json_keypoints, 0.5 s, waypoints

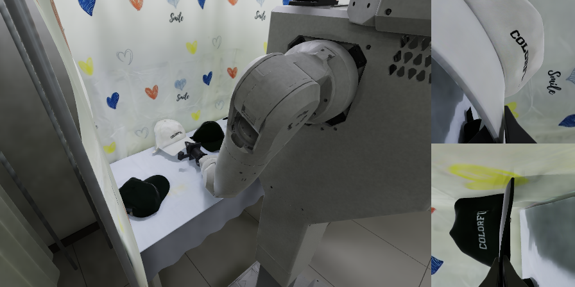R 613 -459 108, 90 -43 -8, -8 2 -100, 4. L 730 -19 86, 100 -3 9, -9 -11 99, 6. Base. Camera -225 520 826, 65 -51 -56, -62 -79 0
{"right": {"points": [505.1, -407.8, 118.0, 614.0, -459.5, 120.0, 612.0, -459.0, 96.0]}, "left": {"points": [610.0, -15.9, 75.8, 728.4, -20.8, 98.8, 730.7, -17.9, 73.3]}, "base": [0.0, 0.0, 0.000]}

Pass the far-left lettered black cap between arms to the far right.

{"right": {"points": [505.0, -407.8, 117.9, 613.8, -459.5, 117.8, 612.2, -459.1, 97.9]}, "left": {"points": [611.0, -16.5, 86.3, 735.8, -19.4, 89.3, 718.3, -16.8, 22.3]}, "base": [-0.3, -0.1, 0.000]}
